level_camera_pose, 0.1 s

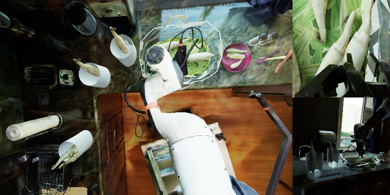R 92 747 119, 27 96 1, 8 -2 -100, 30. Camera 1066, -7 100 -6, 100 7 0
R523687280527596501508498400030

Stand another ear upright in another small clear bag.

R531689290530595503509500400030
